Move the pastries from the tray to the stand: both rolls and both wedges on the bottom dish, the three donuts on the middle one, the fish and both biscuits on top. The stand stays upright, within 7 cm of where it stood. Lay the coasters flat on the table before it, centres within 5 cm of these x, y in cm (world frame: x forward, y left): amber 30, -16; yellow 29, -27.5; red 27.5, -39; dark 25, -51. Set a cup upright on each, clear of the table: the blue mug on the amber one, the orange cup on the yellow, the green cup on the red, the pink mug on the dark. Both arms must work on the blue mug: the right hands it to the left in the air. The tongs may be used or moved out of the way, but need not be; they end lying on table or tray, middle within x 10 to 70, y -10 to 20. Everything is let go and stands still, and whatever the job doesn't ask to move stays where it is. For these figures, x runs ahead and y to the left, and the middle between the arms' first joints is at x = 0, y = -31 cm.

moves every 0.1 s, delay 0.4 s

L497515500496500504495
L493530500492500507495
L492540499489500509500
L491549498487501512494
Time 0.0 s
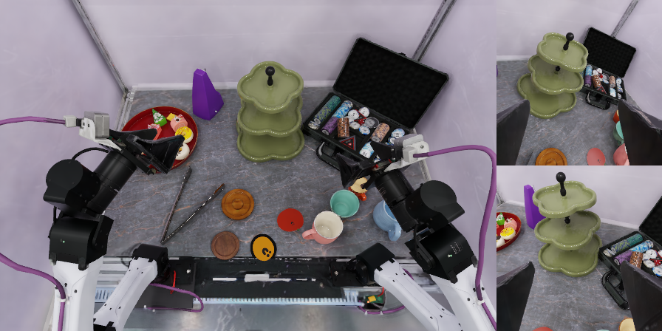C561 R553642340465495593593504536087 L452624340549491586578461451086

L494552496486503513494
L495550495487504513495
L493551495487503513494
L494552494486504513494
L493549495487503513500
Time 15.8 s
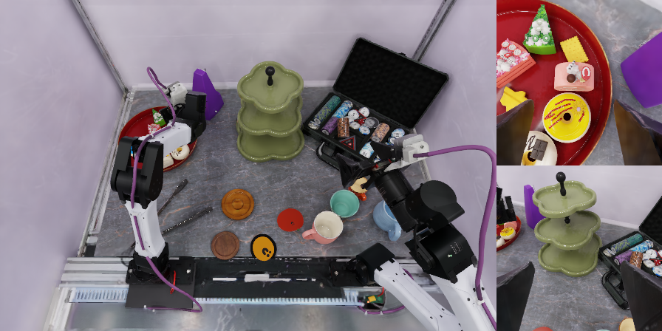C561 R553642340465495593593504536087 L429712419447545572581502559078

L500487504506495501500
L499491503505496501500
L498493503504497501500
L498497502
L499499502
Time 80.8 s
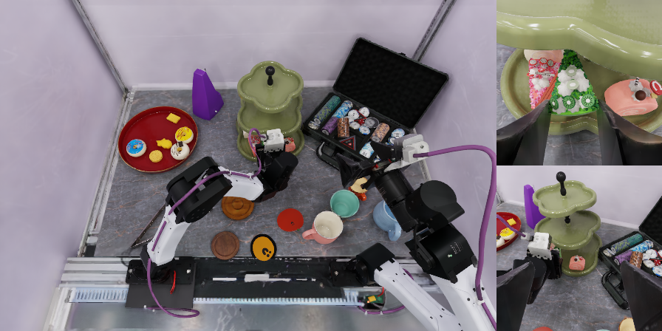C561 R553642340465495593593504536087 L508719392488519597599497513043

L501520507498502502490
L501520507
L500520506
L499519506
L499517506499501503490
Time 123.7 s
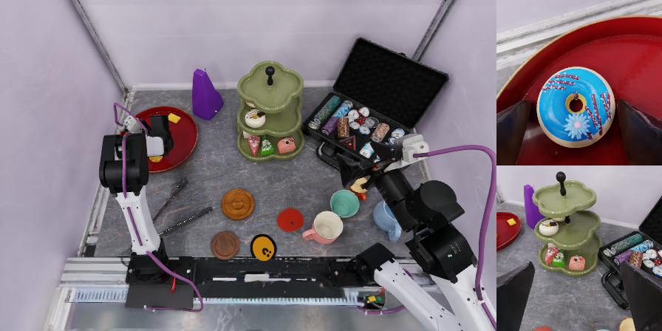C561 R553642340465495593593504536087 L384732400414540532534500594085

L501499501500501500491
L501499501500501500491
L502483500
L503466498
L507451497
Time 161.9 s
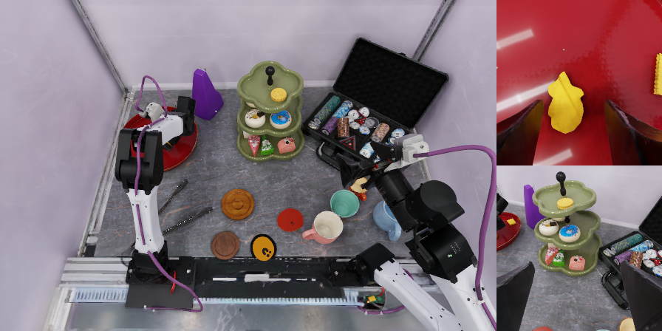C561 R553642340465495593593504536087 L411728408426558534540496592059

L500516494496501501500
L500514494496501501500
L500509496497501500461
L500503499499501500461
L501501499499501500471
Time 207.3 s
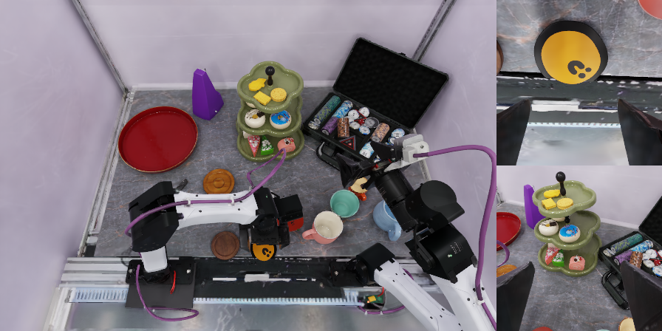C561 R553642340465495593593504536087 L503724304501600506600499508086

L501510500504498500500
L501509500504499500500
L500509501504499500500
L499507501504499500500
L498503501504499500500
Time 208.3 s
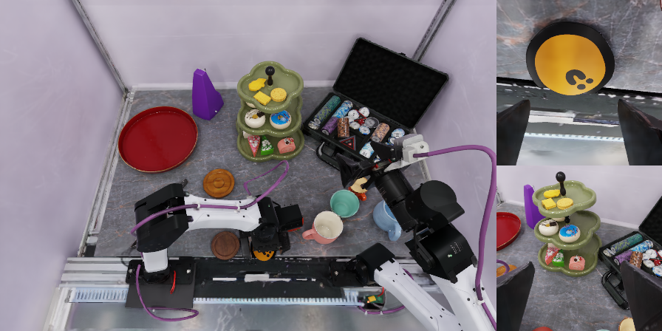C561 R553642340465495593593504536087 L503731302499600506599500515086

L498500501
L499498501
L500498501
L500498500
L500498500
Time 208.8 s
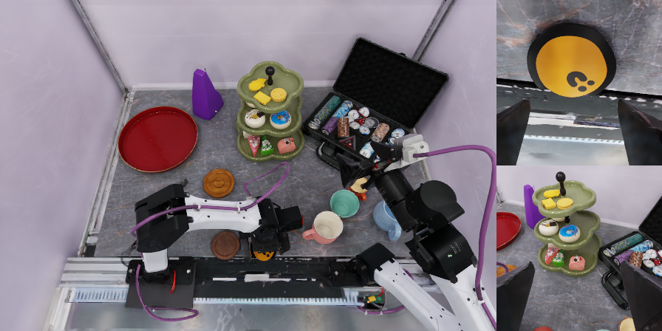C561 R553642340465495593593504536087 L503732302499600507599500515086

L500498500
L500502499500501500500
L500506498
L499509498500502500500
L499509498
L501509499
L502510500
L502510500
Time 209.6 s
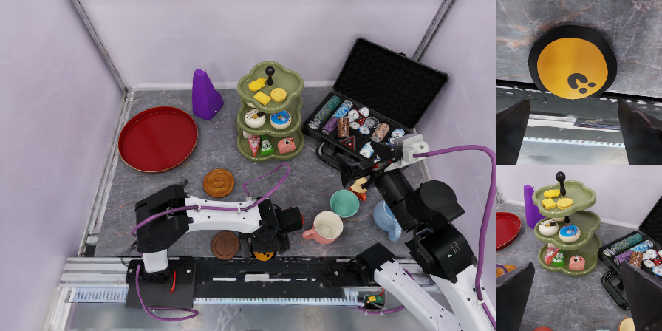C561 R553642340465495593593504536087 L503732302498600509599501516086

L501511500
L501511500
L501510500
L500509500
L500507500
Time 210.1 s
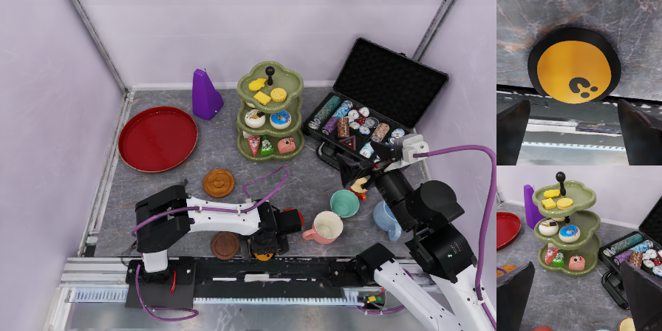C561 R553642340465495593593504536087 L502734302499600509599500516086

L500506500
L500506500
L500506500
L500505500
L499503500
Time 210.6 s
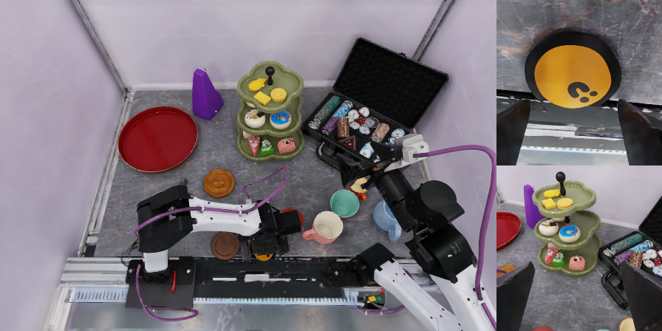C561 R553642340465495593593504536087 L503735302499600509599500516086

L499502500
L499502500
L499502500
L499502500
L499502500
L499502500
L499502500
L500502500
L499502500
L499500503
L499499507
L498499515
L497499523
L497499525
L497499526
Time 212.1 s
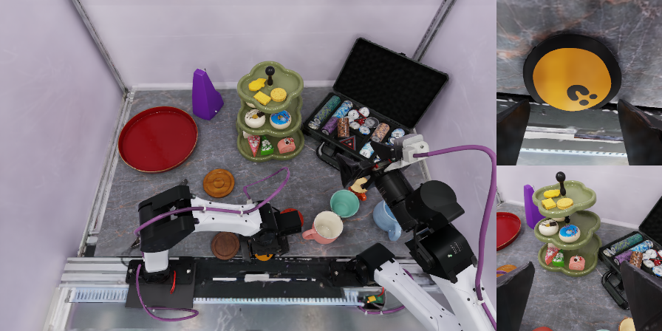C561 R553642340465495593593504536087 L503736302499600509599500515085

L499499518
L500499513
L501499508
L501499506
L501500505
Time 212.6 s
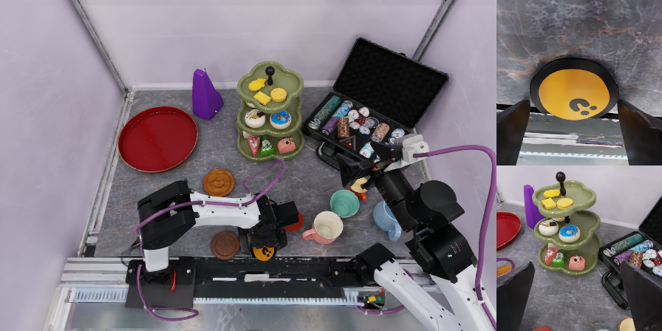C561 R553642340465495593593504536087 L502736307499600508599500514085

L501501504
L501501504
L501501505
L501501505501499500485
L501501506501499500485
L501501504501499500489
L501501503501500500490
L501501503501500500490
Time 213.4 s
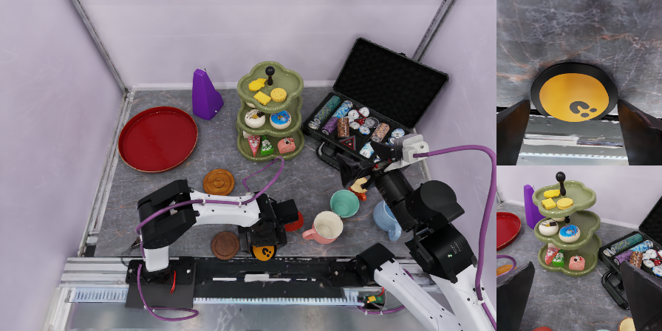C561 R553642340465495593593504536087 L502736308499600508599500513082

L501501503501500500490
L502484501
L502466498
L501467498
L500471496
L496479494
L496482494
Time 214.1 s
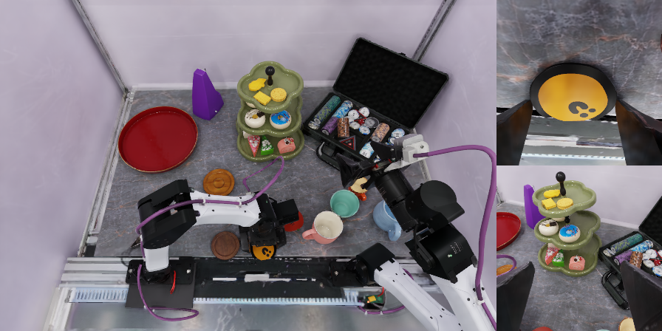C561 R553642340465495593593504536087 L502736308499600509599500513081

L499482494498499497490
L501482495499499497490
L502483495499499496490
L503488496499499497490
L503495496
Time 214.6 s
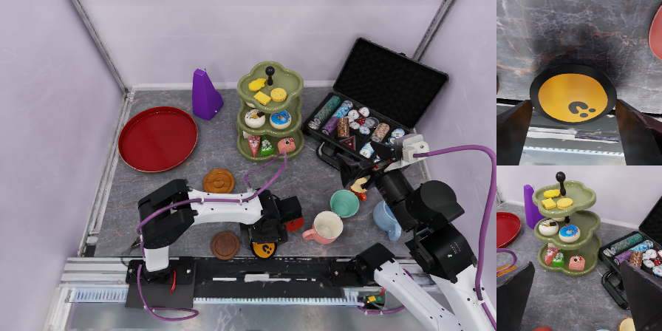C561 R553642340465495593593504536087 L502732309496599510599502513081

L502500496
L502502496
L501502497
L501502498
L500502500
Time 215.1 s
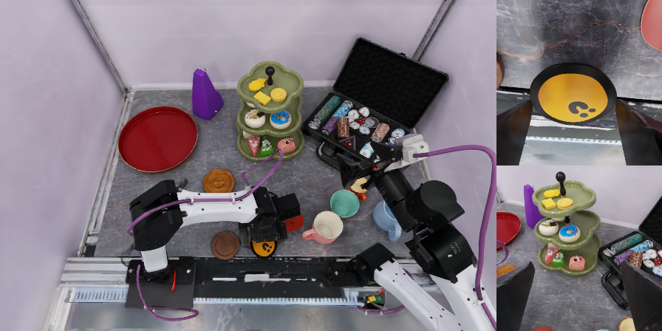C561 R553642340465495593593504536087 L502728309499599511599499515081

L500502500
L500502500
L500502500
L500502501
L500502500
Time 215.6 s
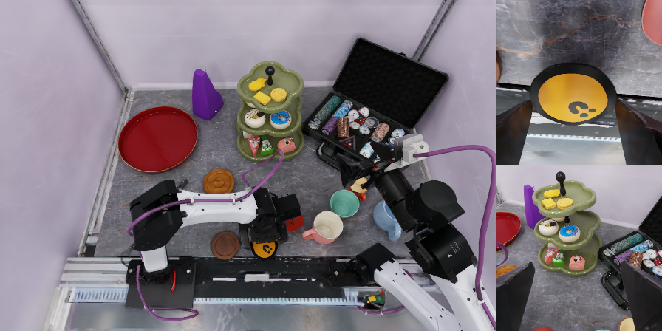C561 R553642340465495593593504536087 L502727308500600509599499515081

L500502500
L500502500
L500502500
L497502515500498501490
L494502530500496501490
L492501543500494500490
L491499551500494500490
L490499551500495500490
L492499547500497500490
L490499546500497500490
L489499547500497500490
L489499547499497500490
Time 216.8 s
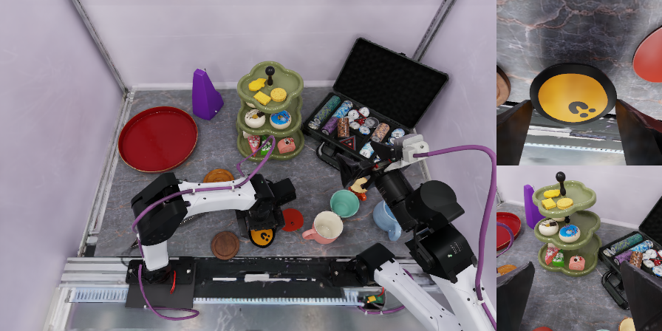C561 R553642340465495593593504536087 L501728319498600509597500522081

L489499547499497500490
L488499546499497501490
L487499544499497501490
L487499542499496501490
L487500538499497501490
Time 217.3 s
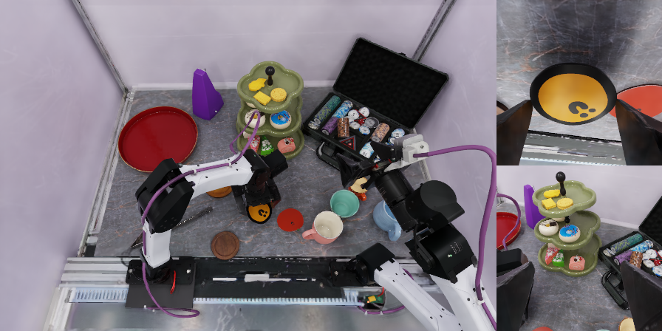C561 R553642340465495593593504536087 L499728340499599510595498531081

L488501533498497501490
L490501523
L491506515
L492510509
L493512507499500501490
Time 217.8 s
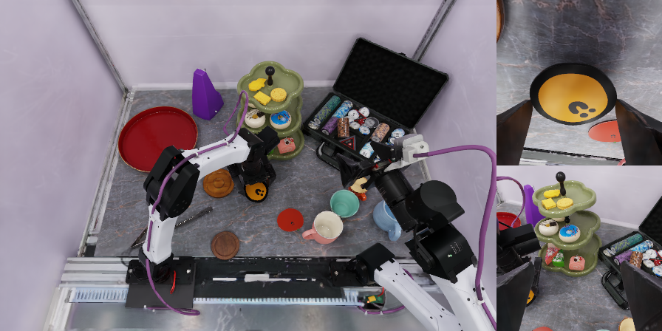C561 R553642340465495593593504536087 L496728356498599510593498538081

L494511507
L495510506
L496510506
L496511506
L495511505
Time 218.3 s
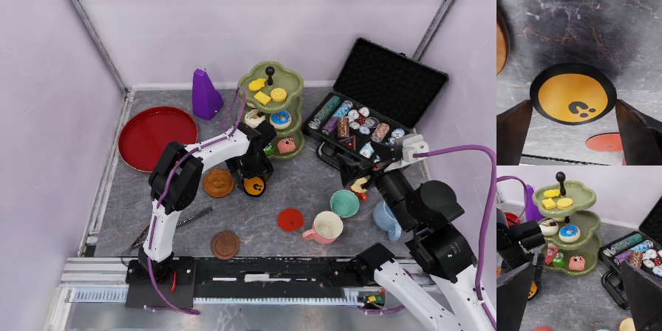C561 R553642340465495593593504536087 L495731360496600508592500539081

L494512503
L493513502
L493511502
L493509502
L493507502
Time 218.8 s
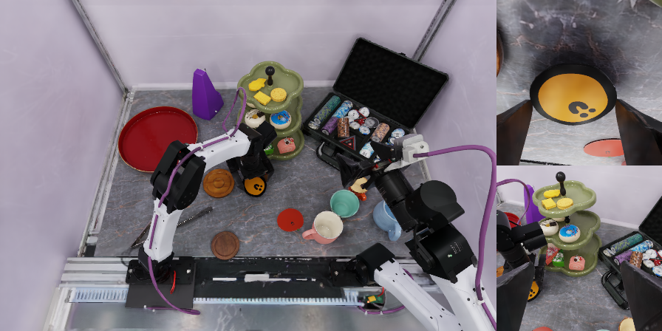C561 R553642340465495593593504536087 L495733361497600509592499539081

L493506502
L492506502
L492506502
L493506501
L496504501
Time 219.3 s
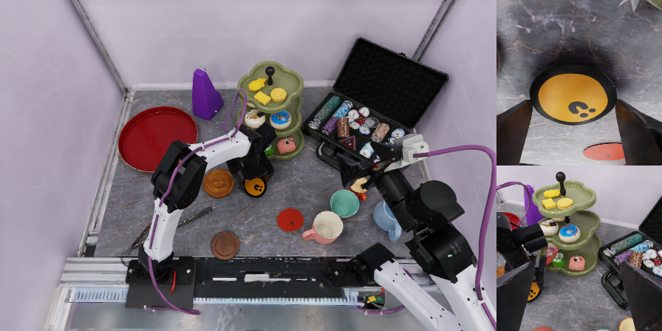C561 R553642340465495593593504536087 L495734361497600509592499539081

L499502500
hold
hold
hold
hold
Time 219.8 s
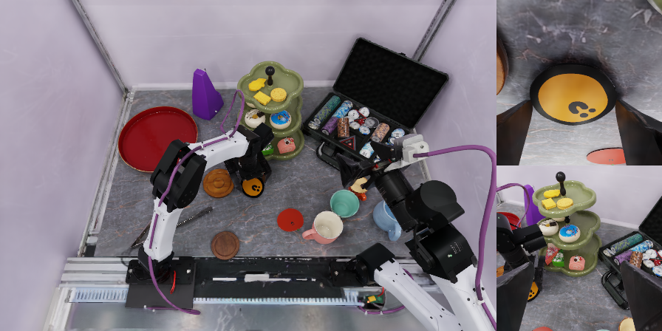C561 R553642340465495593593504536087 L493736362496600508592500540081

L500500499500500500514
L500500500500500500507
L500499500500500500506
hold
hold
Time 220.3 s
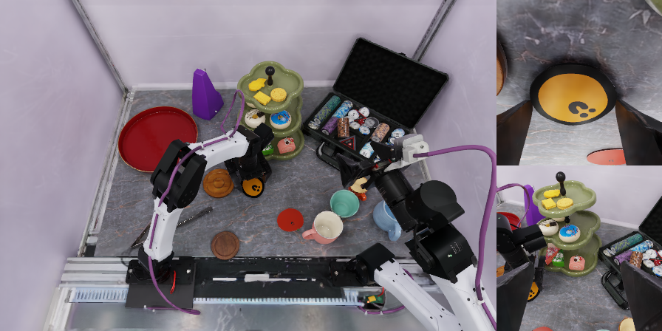C561 R553642340465495593593504536087 L494736362497600508592500539081

hold
L500484500
L500469500
L499454500
L500456501
R490511497495499497500 L492454499504503499500
R479522494490497494500 L483452497506505499500
R476527493488497492500 L481453498507506498500
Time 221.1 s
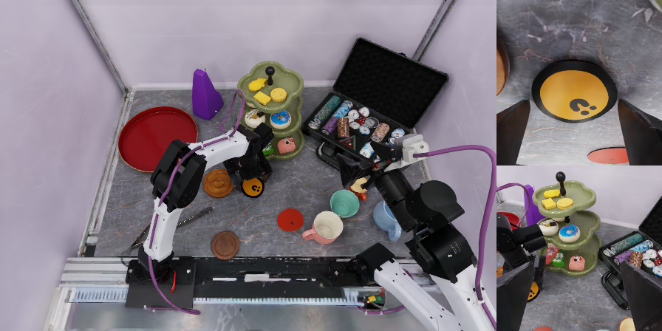C561 R553642340465495593593504536087 L494733362496600508592501539086

R481532497486501490491 L470455496510508500500
R490531500486506490491 L461462495511509501500
R490528499486506491493 L455466493512511503500
R493519497490504494500 L465472498511509502500
R492520497490504494495 L468470503513510501500
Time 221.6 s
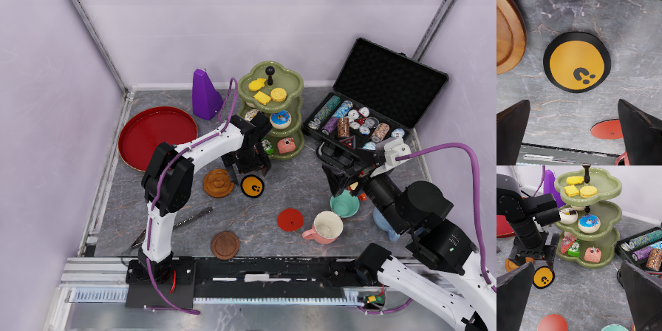C561 R544647337454503589589502546086 L492721361499599511594497535086

R490521496489503494495 L468471503514511500500
R484524493487501493500 L462470501515512501500
R487519495489501494500 L469472503513510500500
R488522495489501494495 L470469504514510500500
R488521494489501494495 L469471504514511500500
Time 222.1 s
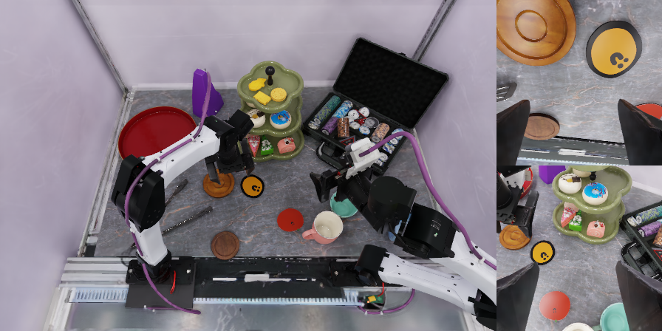C561 R538658336456522587589499545075 L477712357499598521597496523086

R484521492488500494500 L462472500515512501500
R486517493491500495500 L470474501513510501500
R485520493490500494495 L471471502514511500500
R485520491489500494495 L471472503514512501500
R482522490488499494500 L464473500514513501500
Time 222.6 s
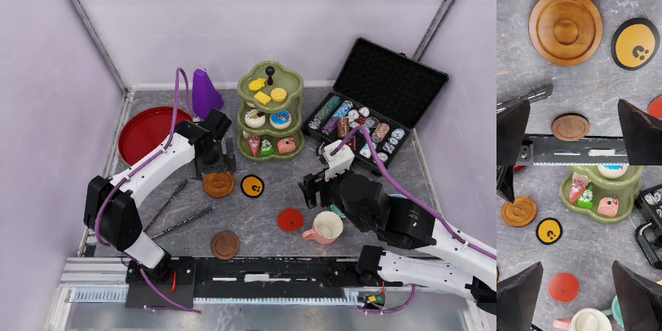C561 R531666334457537582588497548070 L465704356502595531599494512086

R485515491490499496500 L472475500512511500500
R484518490489498495495 L475473500513513499500
R483519489488497495495 L474474499512514499500
R478520488487496494500 L469473498512515499500
R482518489489497495500 L476476499511513499500
